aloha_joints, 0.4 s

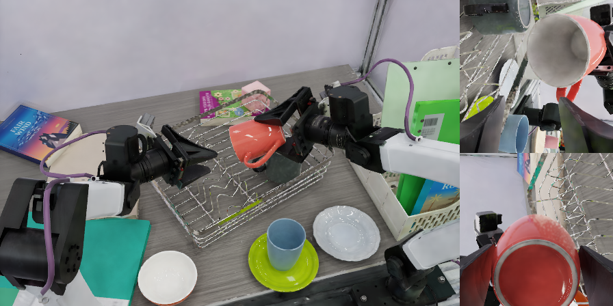R joints 20 66 37 10 -14 73, 323 -107 220, 78 54 -32, -13 -36 -93, 76. L joints -22 87 38 32 42 -68, 302 35 186, 41 -89 -21, -9 -26 96, 48. Camera -348 148 890, 67 -17 -72, -24 -97 0
[-0.387, 1.515, 0.672, 0.561, 0.727, -1.183, 0.52, 0.341, 1.158, 0.651, 0.171, -0.241, 1.269, 0.82]

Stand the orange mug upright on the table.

[-0.327, 1.623, 0.630, 0.919, 0.797, -1.465, 0.52, 0.443, 1.054, 0.397, 0.608, -0.124, 1.525, 0.38]
